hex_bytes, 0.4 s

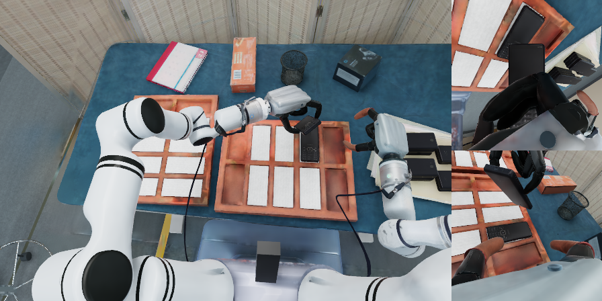R 258 722 395, -65 55 53, 44 -29 85, 65, tips -6 81 134, -13 139 147, -18 83 83, -33 84 73, -48 86 62. L 139 718 424, 53 75 -39, 81 -32 48, 54, tips 11 86 127, 27 131 147, 33 80 94, 46 78 77, 62 74 66. Camera 889, -11 89 44, 99 12 0

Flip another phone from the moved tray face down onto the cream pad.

97677C8D172AA5D89E4B080080080080080080080080080080080080080080080070C8E47816DF5E967BAB7800800800800800800800800800800800800800800800
